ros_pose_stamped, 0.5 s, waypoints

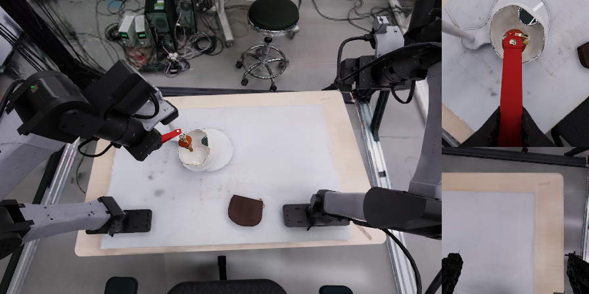R 275 -353 315, 47 1 -88, 0 -100 -1, 94. L 153 138 266, 19 -22 -96, -71 -70 2, 16. Camera -70 -19 737, 40 0 -92, -3 -100 -1
right_pose: {position: {x: 0.2754, y: -0.3532, z: 0.3152}, orientation: {x: -0.971, y: 0.000, z: -0.240, w: 0.003}}
right_gripper: {position: 0.0940}
left_pose: {position: {x: 0.1527, y: 0.1376, z: 0.2657}, orientation: {x: 0.914, y: -0.379, z: 0.133, w: 0.064}}
left_gripper: {position: 0.0161}

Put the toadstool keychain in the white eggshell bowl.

right_pose: {position: {x: 0.2752, y: -0.3531, z: 0.3153}, orientation: {x: -0.971, y: 0.000, z: -0.240, w: 0.003}}
left_pose: {position: {x: 0.1560, y: 0.1331, z: 0.2743}, orientation: {x: 0.915, y: -0.367, z: 0.153, w: 0.066}}
left_gripper: {position: 0.0098}
